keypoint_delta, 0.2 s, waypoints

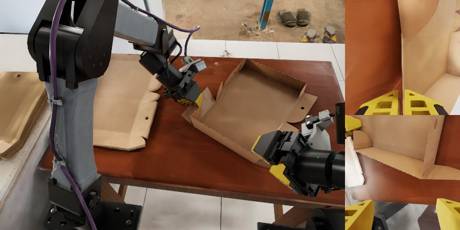R 158 451 204, -49 72 48, 63 68 -38, 59. L 29 514 408, 67 66 -34, 52 -74 -42, 1. Camera 542, -6 81 58, 100 8 0

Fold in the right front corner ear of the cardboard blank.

R496521496508507507507509486 L500500500495507503499500499
